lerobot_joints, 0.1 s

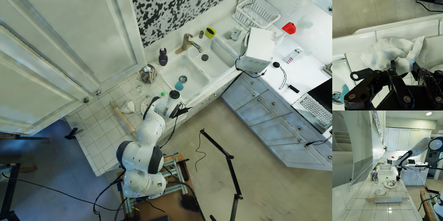R joints -10 18 -28 -121 13 136 -53, 462 -342 83, 0 0 -100, -13 99 0, 30. Camera 128 -179 1258, 29 -9 -95, -31 -95 0
{"j1.pos": -9.8, "j2.pos": 17.8, "j3.pos": -27.5, "j4.pos": -120.9, "j5.pos": 12.7, "j6.pos": 135.9, "j7.pos": -53.4, "grip.pos": 36}

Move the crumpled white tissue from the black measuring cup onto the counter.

{"j1.pos": -9.4, "j2.pos": 16.7, "j3.pos": -27.9, "j4.pos": -120.8, "j5.pos": 11.7, "j6.pos": 135.0, "j7.pos": -52.6, "grip.pos": 0}
